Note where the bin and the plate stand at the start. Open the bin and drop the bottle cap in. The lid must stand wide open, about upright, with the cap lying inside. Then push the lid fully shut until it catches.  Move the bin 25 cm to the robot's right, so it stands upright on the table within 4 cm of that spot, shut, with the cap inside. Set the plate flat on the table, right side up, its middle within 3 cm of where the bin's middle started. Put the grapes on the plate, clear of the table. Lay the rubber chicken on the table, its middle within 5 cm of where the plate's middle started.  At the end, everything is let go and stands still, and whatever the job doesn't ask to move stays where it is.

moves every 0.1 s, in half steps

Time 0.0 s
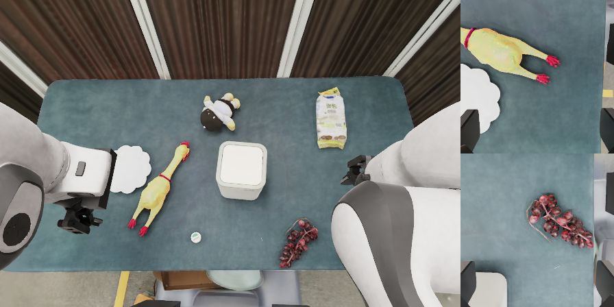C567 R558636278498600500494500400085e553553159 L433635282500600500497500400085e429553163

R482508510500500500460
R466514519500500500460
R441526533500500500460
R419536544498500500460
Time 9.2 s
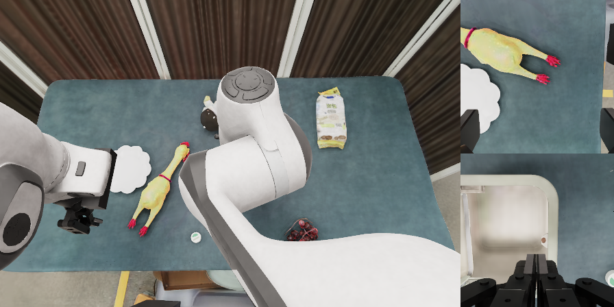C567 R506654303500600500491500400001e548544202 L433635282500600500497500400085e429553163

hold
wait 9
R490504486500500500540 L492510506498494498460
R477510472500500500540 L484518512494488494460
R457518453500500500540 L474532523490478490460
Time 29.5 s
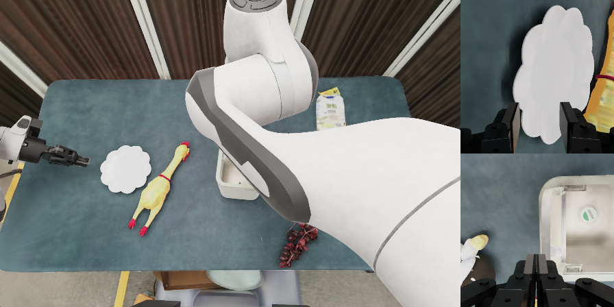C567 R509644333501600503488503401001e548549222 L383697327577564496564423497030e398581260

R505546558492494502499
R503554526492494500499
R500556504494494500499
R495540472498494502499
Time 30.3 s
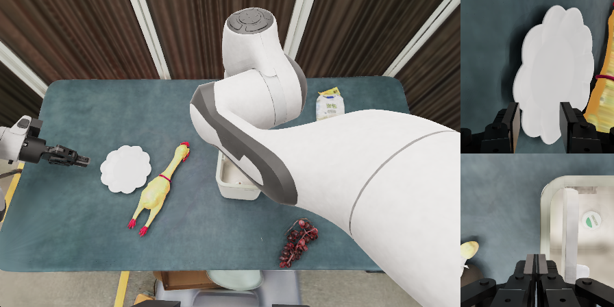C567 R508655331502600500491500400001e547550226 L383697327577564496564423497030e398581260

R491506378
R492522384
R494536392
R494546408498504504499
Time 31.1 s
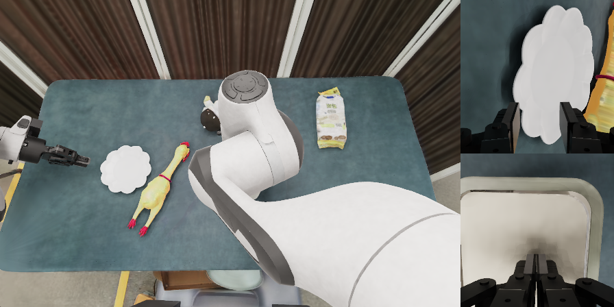C567 R507666311502600501492501400001e547546214 L383697327577564496564423497030e398581260

R495540466498504506499
R495536472496504504499
R494534476496504504499
R494536478496502504499
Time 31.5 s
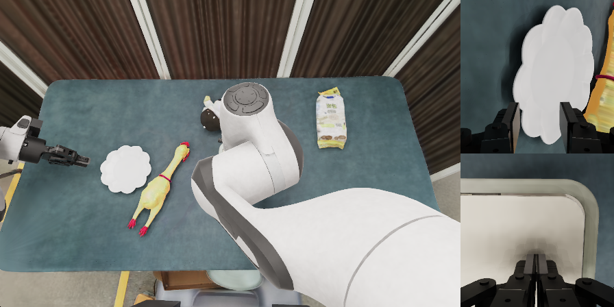C567 R507669309502600502492502400001e547546214 L383697327577564496564423497030e398581260

R494540480496502504499
R494544480496502504499
R494546480
R494538482
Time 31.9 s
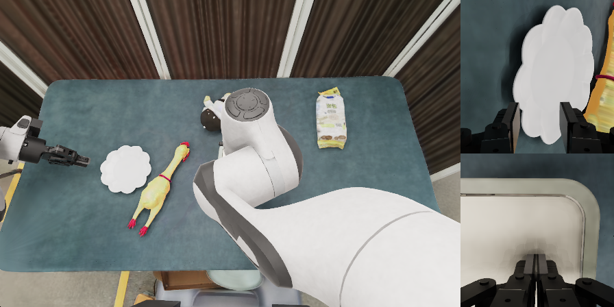C567 R507671309501600502492502400001e547547215 L383697327577564496564423497030e398581260

R494534482
R494514482
R494494482
R494466482
R494440480
R494424478
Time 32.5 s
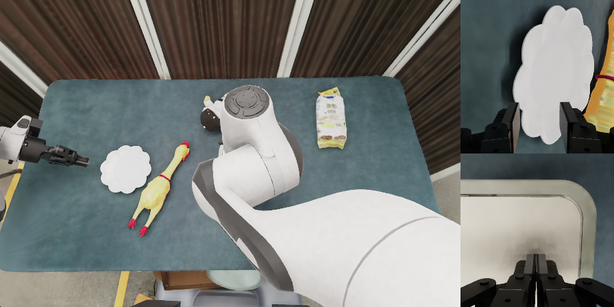C567 R507668309502600502491502400001e547546213 L383697327577564496564423497030e398581260

R492418478
R492440478496500504499
R492464478496500504499
R492486480494500506499
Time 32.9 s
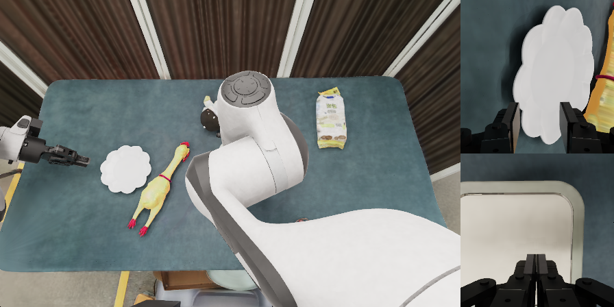C567 R507659308503600503490503401001e547545207 L383697327577564496564423497030e398581260

R492498480492500506499
R492502482492500506499
R492502482494498506499
R494500486496498504499
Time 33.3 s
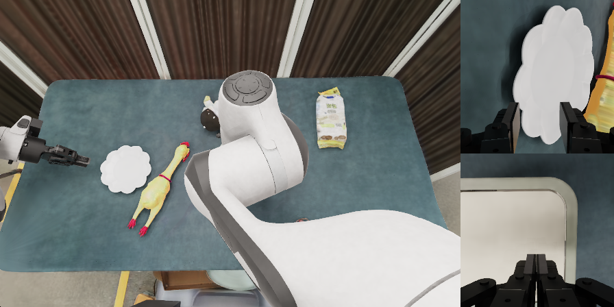C567 R506659307501600501490501401001e547545207 L383697327577564496564423497030e398581260

R498500490
R502498494
R504498496
R506498498
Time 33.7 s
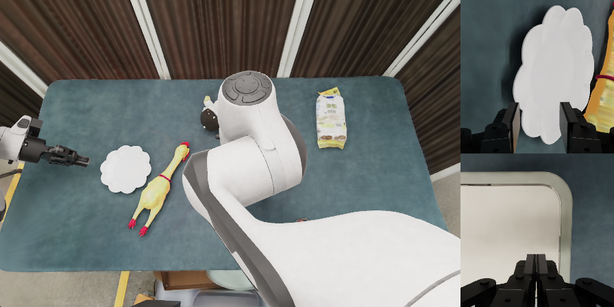C567 R505660306500600500491500400001e547545207 L383697327577564496564423497030e398581260

R506498500
R506498498
R504498498
hold
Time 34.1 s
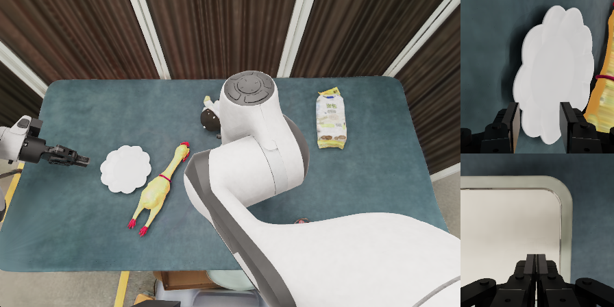C567 R506659306500600500491500400001e547545206 L383697327577564496564423497030e398581260

hold
hold
hold
hold
hold
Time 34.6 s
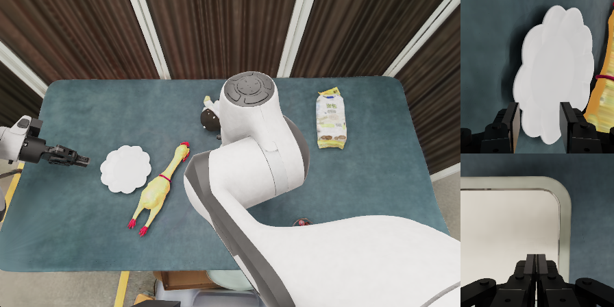C567 R506659306500600500491500400001e547545206 L383697327577564496564423497030e398582260

R480508494498500496540 L508518502
R460514487498500490540 L516534502
R436524477498500484540 L522544502
R419530474498502478540 L524546504
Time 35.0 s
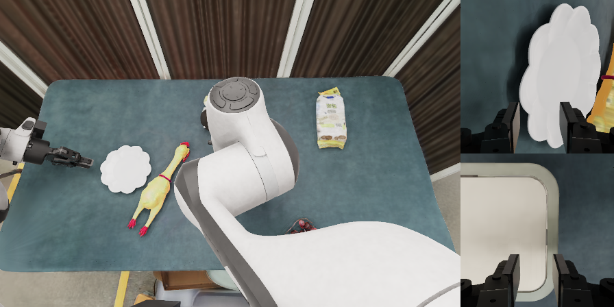C567 R502660302503600499491500400031e546545206 L384700326577564495564423497030e398583261

R414536478500502476540 L524540504
R408542486497500474540 L520530506
R406546496497500472532 L516520506
R414546506497502474520 L514514508
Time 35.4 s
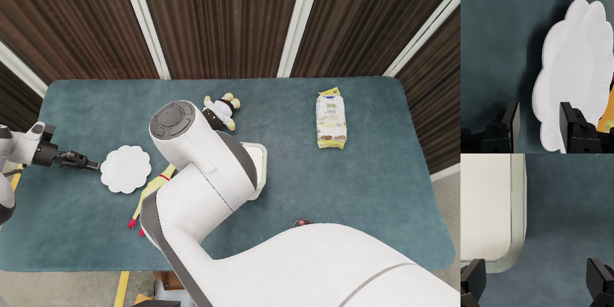C567 R490664295515599499492500400076e543546211 L386706326577564494564423497030e397585263

R420560522497502472508 L514512508
R429572537497502470500 L514512508
R447584557497502468500 L514510508
R462594575497504468500 L514508508
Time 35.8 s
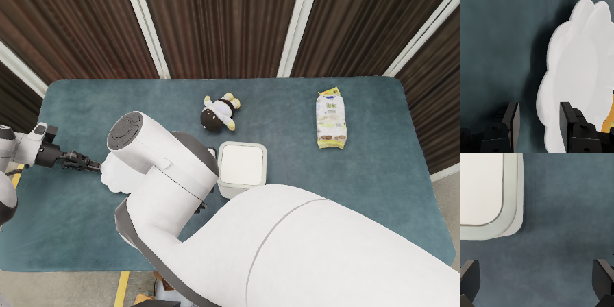C567 R482672296529596498493500400079e538551225 L387707326577564494564423497030e397586263

R474592579497504472500 L512506508
R488592588499504472500 L512504508
R498590592501502472500 L510502506
R502586592503502472500 L510502506
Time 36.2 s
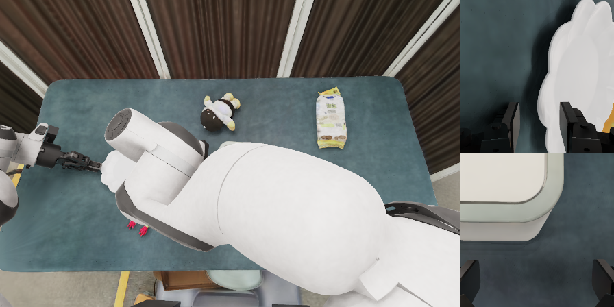C567 R482683305539592494492497400079e533561240 L387708326577564494564423497030e397586263

R506586586503502474500 L510502506
R508586580505502476500 L510502506
R515584562506502480500 L510502504
R521580546508502486500 L508502500
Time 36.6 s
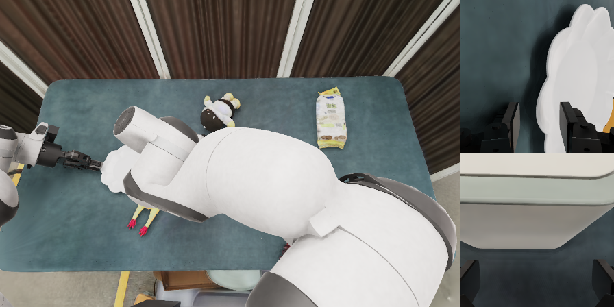C567 R484693312546588492492496400079e528570249 L387708327577564496564423497030e398586263

R525560531508502488500 L506502498
R525542527510500492500 L506502498
R525526525510498494500 L506502498
R526518523512496494500 L506500498
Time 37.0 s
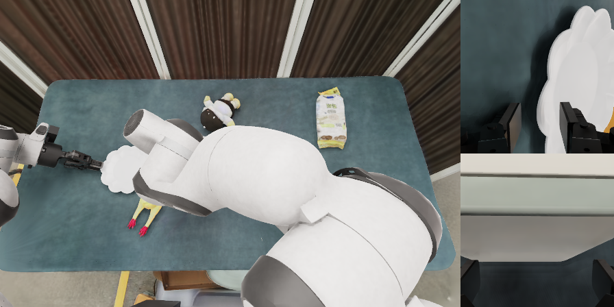C567 R488698313548587491490495401079e528572251 L388708327577564496564423497030e398586264

R538516517510492494500 L504498496
R550516513510488496500 L502496496
R566512511510488496500 L500496496
R580508510508488496500 L498496496
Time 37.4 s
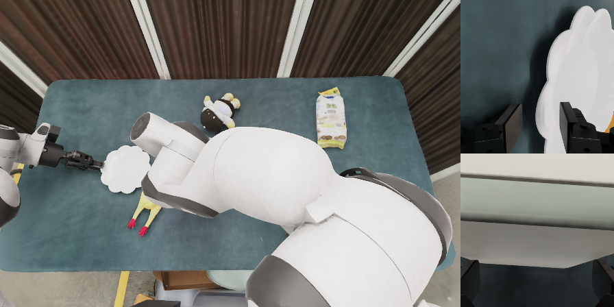C567 R492699314548587494493497400079e530571251 L388708328577564496564423497030e398586264

R596504512508490496500 L498496496
R608502516506492496500 L498496496
R586502514506494496500 L498496496
R588502514506494496500 L498496496
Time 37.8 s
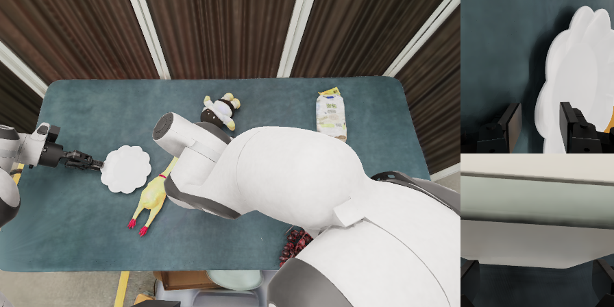C567 R505699314549587494494496400079e534567249 L388708328577564496564423497030e398586264

R588504514508494496500 L498498496
R570504513508492496500 L498500496
R580504512508492496500 L498500496
R588504512506494496500 L498502496
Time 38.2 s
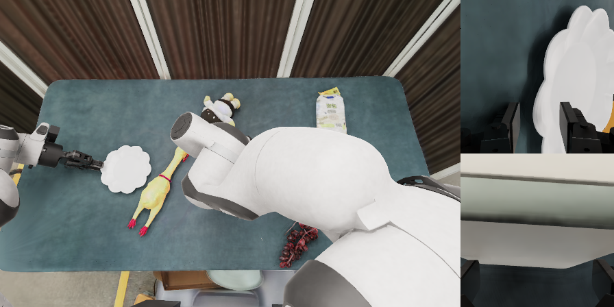C567 R515699315549587495494497400079e538564247 L388708327577564497564423497030e398586263

R572504513506494496500
R582504514506494498500
R590504514506494498500
R574502512506492498500
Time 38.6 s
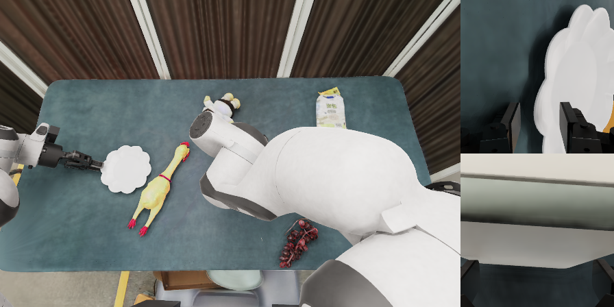C567 R526700316549587495494497400079e541562246 L388708327577564497564423497030e398586263

R582502512506494496500
R584502512506494496500
R570502513506494496500
R570502513504494496500
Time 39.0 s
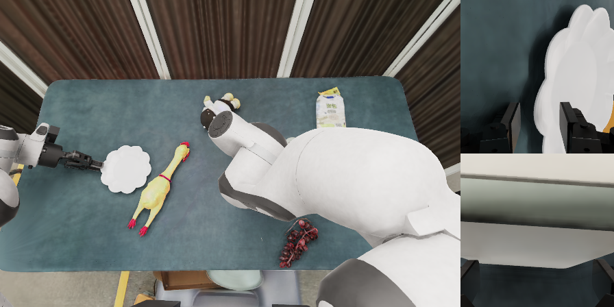C567 R536699316549587495494498400079e545561244 L388708327577564497564423497030e398586263

R564502511504492496500
R560502511506492496500
R556504511506492498500
R542502511506494498500
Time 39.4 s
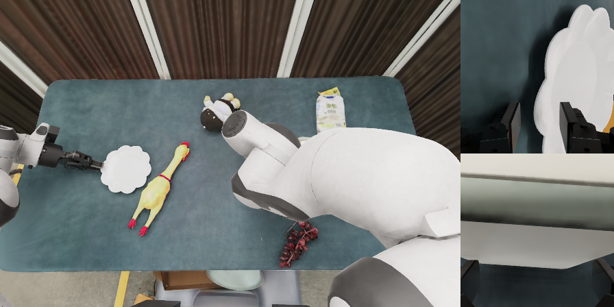C567 R543700317549587495494498400079e547560244 L388708327577564497564423497030e398586263

R538502509504494498500
R532502511504494496500
R532502511504494496500
R532502511504494496500
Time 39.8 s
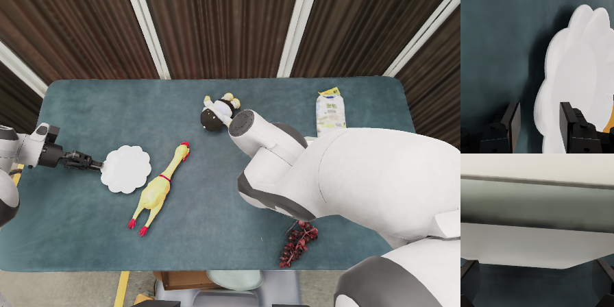C567 R546699317549587495494498400079e548559243 L388708327577564497564423497030e398586263

R532502511506494496500
R534502511506492496500
R528502511506492496500
R522502510504494496500
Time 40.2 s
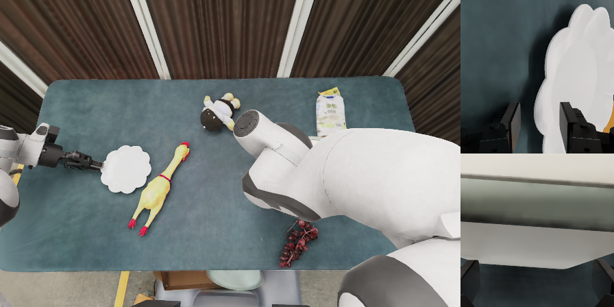C567 R549700317549587495494498400079e548559243 L388708327577564496564423497030e398586263

R518502510504494496500
R514502510504494496500
R514502510504494496500
R514502510504494496500
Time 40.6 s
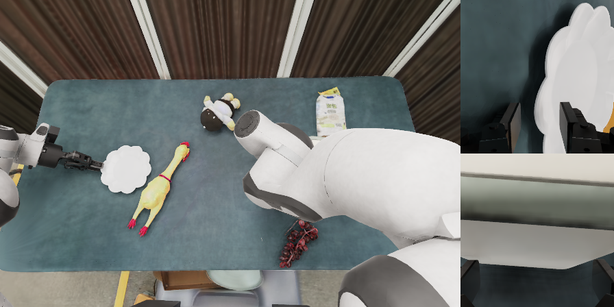C567 R550699317549587496495498400079e549559243 L388708327577564496564423497030e398586263

R512502508504496498500
R506502506
R502502504
hold
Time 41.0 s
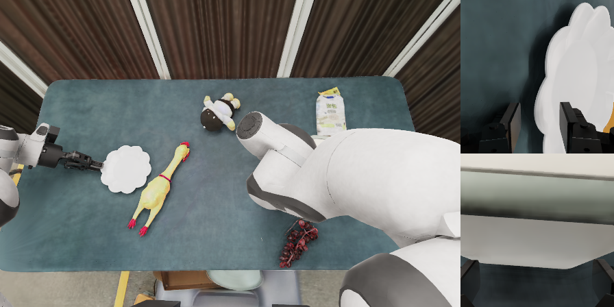C567 R551700318550587498497499400079e549559243 L388708327577564496564423497030e398586263

hold
hold
hold
hold
hold
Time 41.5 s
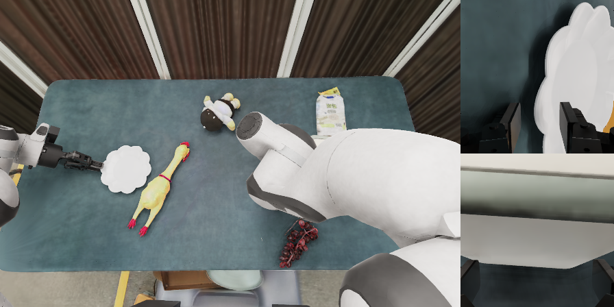C567 R551700318550587498496500400079e549559243 L388708327577564496564423497030e398586263

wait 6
L510500502
L518500502
L526500501
L534500501
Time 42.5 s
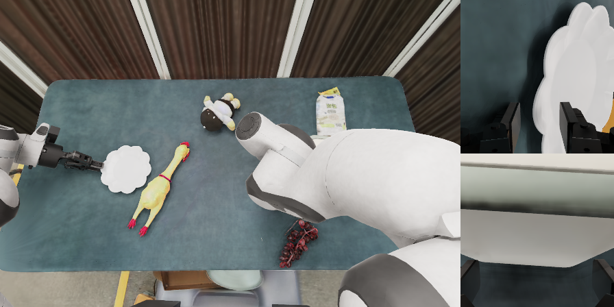C567 R551700318550587498496500400079e549559243 L389708327577564496564423497030e398586263

L538500501
L538500499
L534498499
L528498501
